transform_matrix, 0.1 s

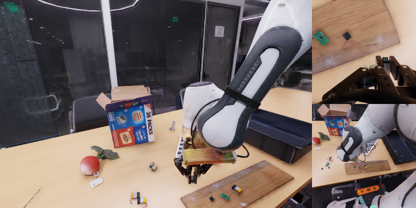R 417 168 73, -1 1 -100, 45 89 1, 18. Camera 106 480 506, 83 -46 -32, -49 -87 -2
matrix: -0.893 0.450 -0.008 0.417 0.450 0.893 0.014 0.168 0.014 0.009 -1.000 0.073; gripper: 0.018

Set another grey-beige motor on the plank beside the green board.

matrix: -0.901 0.433 0.006 0.377 0.433 0.900 0.040 0.145 0.012 0.038 -0.999 0.080; gripper: 0.000
